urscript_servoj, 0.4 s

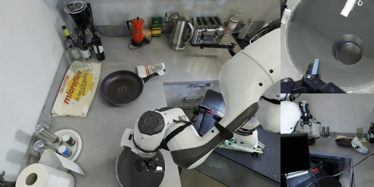R joints 25 7 23 -126 -3 136 -8, 378 416 214, 2 6 -100, -84 54 2, 88. Camera 319 554 921, 27 -51 -82, -89 -47 0
servoj([0.4310, 0.1211, 0.3952, -2.1968, -0.0493, 2.3815, -0.1417])
rq_move(1)

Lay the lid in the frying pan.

servoj([0.4396, 0.1426, 0.3974, -2.1889, -0.0826, 2.4066, -0.1514])
